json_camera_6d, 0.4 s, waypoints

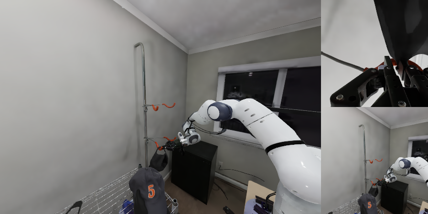R 23 370 923, -96 26 -5, 12 25 -96, 15. Camera 633, 0 -99 -16
{"arm": {"position": [0.023, 0.370, 0.923], "rotation": [0.236, 0.933, 0.272, 0.121, 0.250, -0.961], "gripper": 0.015}}

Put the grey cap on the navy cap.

{"arm": {"position": [0.033, 0.325, 0.893], "rotation": [0.262, 0.932, 0.249, 0.068, 0.240, -0.968], "gripper": 0.000}}
